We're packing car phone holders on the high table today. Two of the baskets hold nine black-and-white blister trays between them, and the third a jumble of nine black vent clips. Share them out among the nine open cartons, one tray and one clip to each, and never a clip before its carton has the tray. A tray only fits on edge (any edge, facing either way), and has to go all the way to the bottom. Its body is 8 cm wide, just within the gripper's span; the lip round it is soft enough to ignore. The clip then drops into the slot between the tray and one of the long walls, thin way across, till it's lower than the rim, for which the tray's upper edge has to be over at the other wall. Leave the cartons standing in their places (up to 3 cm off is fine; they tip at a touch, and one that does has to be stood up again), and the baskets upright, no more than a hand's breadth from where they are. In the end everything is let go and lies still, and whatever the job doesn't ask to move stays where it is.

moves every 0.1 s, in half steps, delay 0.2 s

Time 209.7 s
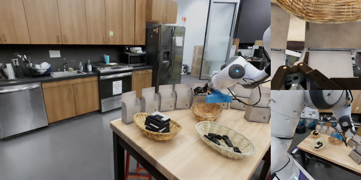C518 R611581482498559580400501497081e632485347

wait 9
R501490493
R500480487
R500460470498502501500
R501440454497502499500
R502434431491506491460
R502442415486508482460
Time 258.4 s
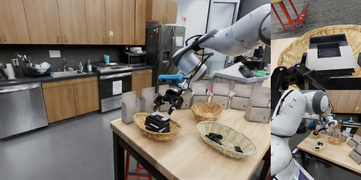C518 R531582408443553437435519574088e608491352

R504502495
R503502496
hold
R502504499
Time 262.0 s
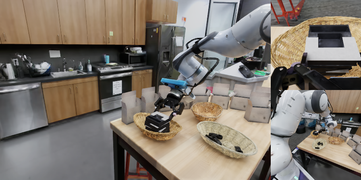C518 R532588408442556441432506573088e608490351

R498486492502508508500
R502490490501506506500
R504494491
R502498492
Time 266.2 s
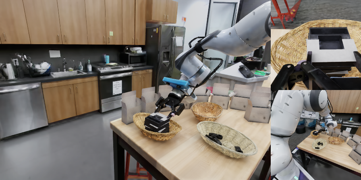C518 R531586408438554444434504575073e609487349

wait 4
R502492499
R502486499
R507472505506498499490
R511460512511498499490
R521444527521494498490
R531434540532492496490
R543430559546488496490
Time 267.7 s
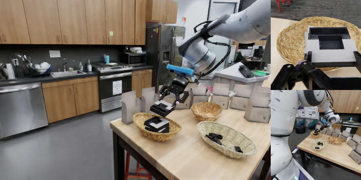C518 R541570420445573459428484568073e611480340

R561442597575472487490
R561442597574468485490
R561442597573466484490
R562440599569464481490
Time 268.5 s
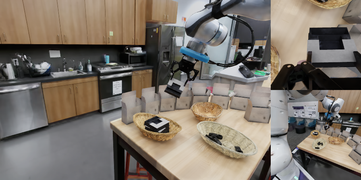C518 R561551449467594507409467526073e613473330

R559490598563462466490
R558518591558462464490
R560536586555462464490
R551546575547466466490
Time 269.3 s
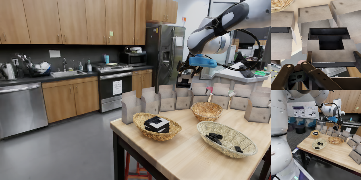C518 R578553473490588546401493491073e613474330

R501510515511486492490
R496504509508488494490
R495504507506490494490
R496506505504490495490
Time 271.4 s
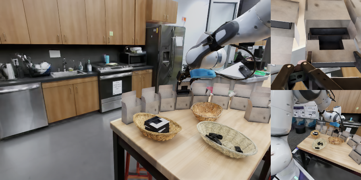C518 R579568479488586549402497481073e612479339

R492544498
R496542493
R500540491
R501528493
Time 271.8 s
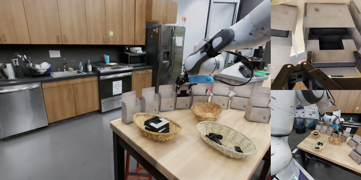C518 R579575479488586550402497481073e612481342

R503522494
R505520493
R505520493
R502516495
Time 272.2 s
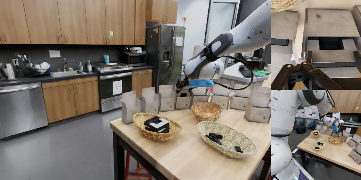C518 R580578479488586550402497481073e612482343

R500514491
R499514489
R498512488
R497510486
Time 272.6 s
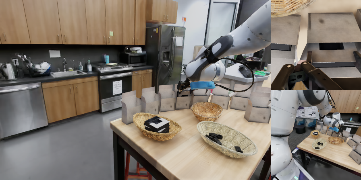C518 R582581479488586550402497481073e612482343

R497508486
R495504487
R494502489
R495500491
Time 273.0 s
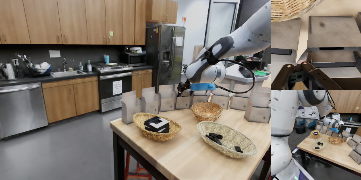C518 R582582478488586550402497481073e612482343

R495498491
R494498492
R496496493
R497496495
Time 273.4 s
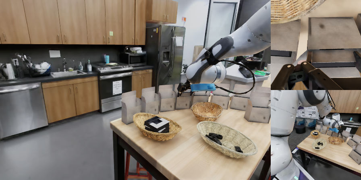C518 R582583477487586550402496481073e612482343

R500496496
R502496495
R502496495
R501498497
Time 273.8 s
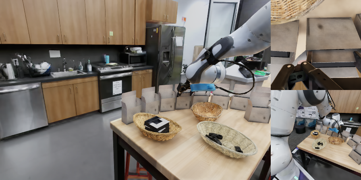C518 R581583477487586549402496481073e612482343

hold
hold
hold
hold
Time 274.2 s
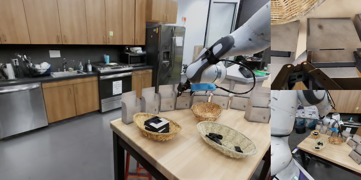C518 R581582476487586549402496481073e612482343

R500500500499500498514
R500500500499500498509
R500500500499500498509
hold
hold
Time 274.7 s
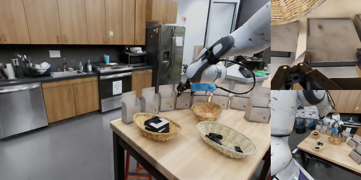C518 R581582476487586549402496481082e612482343

hold
hold
hold
hold
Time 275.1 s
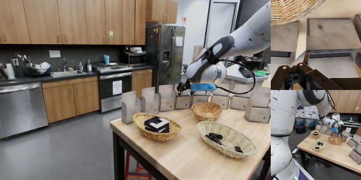C518 R581582476487586549402496481082e612482343

hold
hold
hold
hold
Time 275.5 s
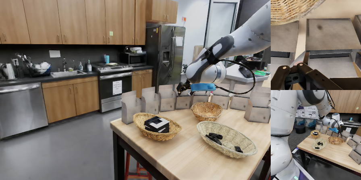C518 R581582476487586549402496481082e612481343

hold
hold
hold
hold
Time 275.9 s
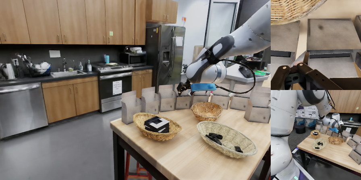C518 R581582476487586549402497481082e612481342

R499494498
R501486493
R504472478
R506460465496502502500
R514456433490506503460
R520458406483510502460
R528470374472516503460
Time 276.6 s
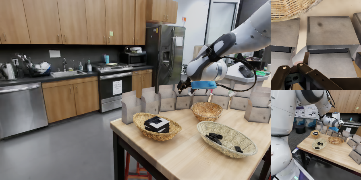C518 R582578474488587548402496481079e613479339

R533482353463520504460
R537498333454524504468
R539510323450528504477
R538516316447530503487
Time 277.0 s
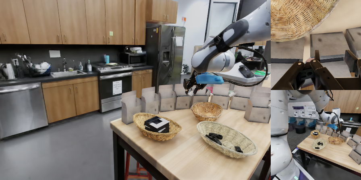C518 R586574457491594533401494491040e615472328

R534516318447532503500
R531516320448534501500
R527514322449534498500
R526520323451534497500
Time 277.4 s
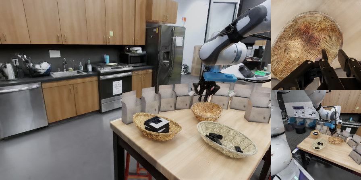C518 R595577427497600501401497511027e618468317

R525524326450534495500
R525534335452534491500
R523540343454532491500
R516542364461528491500
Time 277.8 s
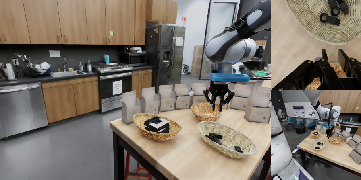C518 R601579404501597477404507526027e619466312

R513542384467524493500
R507532415477518494500
R502526436485514497500
R496516463491508500500
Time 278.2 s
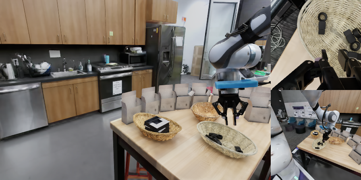C518 R605585386504590457408520534027e619466310

R492508481497506504500
R489504492
R489502497
R488502495
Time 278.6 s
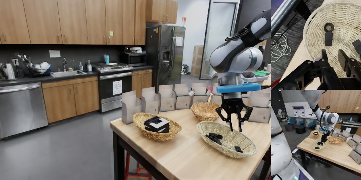C518 R606587382504589454409523536027e619466310

R488502495
R487502498
R490502498
R494502501
R496504502
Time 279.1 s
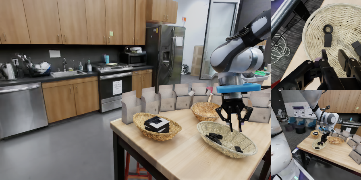C518 R605587381502588453410522537027e620466310

R497504504
R497504504
R497504504
hold
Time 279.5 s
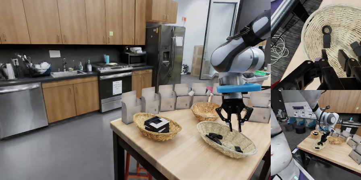C518 R604587381501589454410521538027e620465309

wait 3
R502508495
R501516488
R501528477496500500500
R500536470
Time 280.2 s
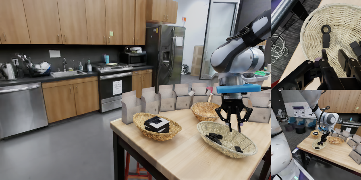C518 R604588381501589455410521538027e620465309

R498530476
R498528479
R499526480496500502500
R498524483
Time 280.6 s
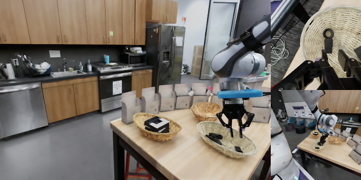C518 R604592377501588453410521538027e620465309

R499522485
R499516489
R498516492
R498516492496500502500
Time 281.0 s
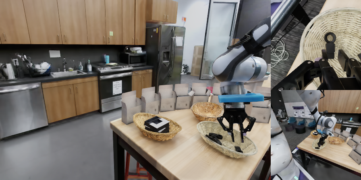C518 R604595374501588452410521538027e620465309

R497518490
R498516492
R498512496
R499508498
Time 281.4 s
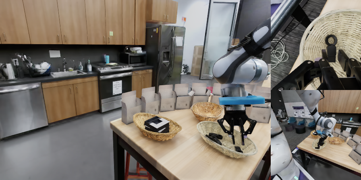C518 R604597372500588452410521539027e619465309

R498506501
R499506503
R499506503
R499504503
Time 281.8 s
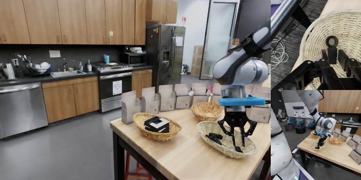C518 R604597372500587452410521539027e619465310

hold
hold
R498498505
R498498505
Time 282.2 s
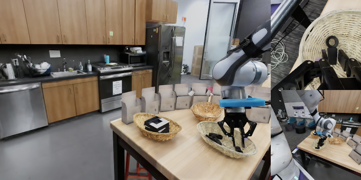C518 R604598371500587451410521538027e619466310

R499498503
hold
hold
hold
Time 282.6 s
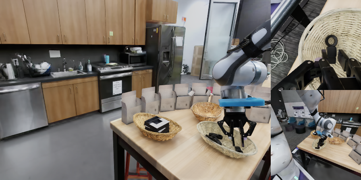C518 R604598372500587451410521538027e619466311

hold
R499500498
R499502498
R498506496
R499510494
R500514491
R501516493
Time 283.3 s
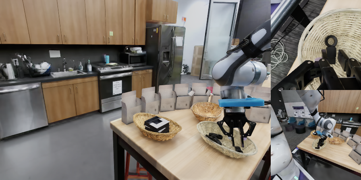C518 R604598372500587451410521538027e619466311

R500516491
R502518490
R502514490
R502510492
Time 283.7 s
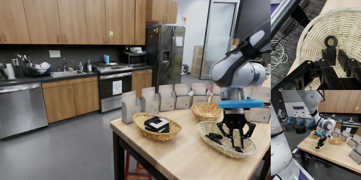C518 R604600371500587450410522538027e619466312

R501506493
R502506495
R502504495
R500502496
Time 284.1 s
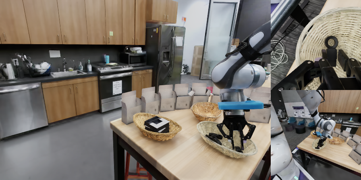C518 R604601371500587450410522538027e619466313

R500498496
R501498497
R503496496
R501496497
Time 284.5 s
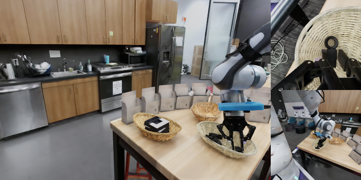C518 R604602371500587451410521538027e619466312

R501496497
hold
hold
hold
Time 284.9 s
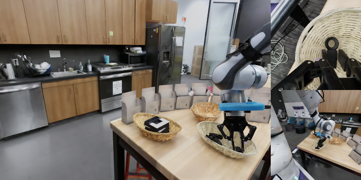C518 R604601370500587451410521538027e619466312

hold
hold
hold
R501500502499500498473
R501500502499500498473
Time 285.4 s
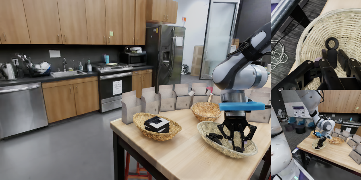C518 R604601370500587451410521538027e619466311

R501500502499500498476
R501500502499500498482
R501500502499500498482
R501500502499500498482
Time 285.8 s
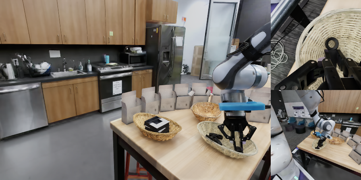C518 R604601370500587451410521538018e619466311

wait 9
R502492499
R502482499
R502460499
R500442500
R498424510505500502490
R496412518513498502490
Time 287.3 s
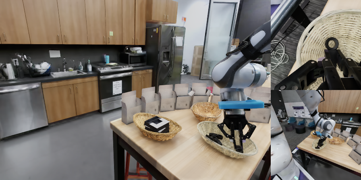C518 R604598371500586450410522538018e619466310

R491414543522498504490
R487418561532498505490
R485432574537498505490
R483446582540496506490
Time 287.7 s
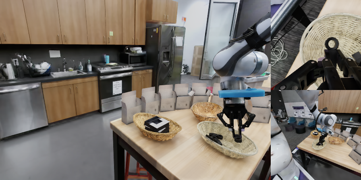C518 R602587377499590457409518538018e620465305

R483462579537496505490
R483468582539494504490
R482470585539492502490
R484474576537492501490
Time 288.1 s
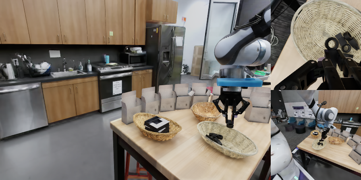C518 R600579389497596474409508540018e621464300

R482472577539488497490
R483470582542486493490
R485476565535488493490
R484474568536488492490
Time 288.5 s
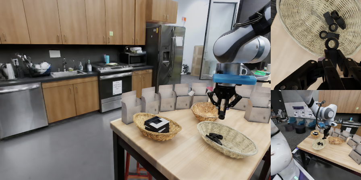C518 R597575402499600492407502536018e621464299

R484472576539486488490
R487476561533490489490
R485476565533488489490
R483476575536488487490
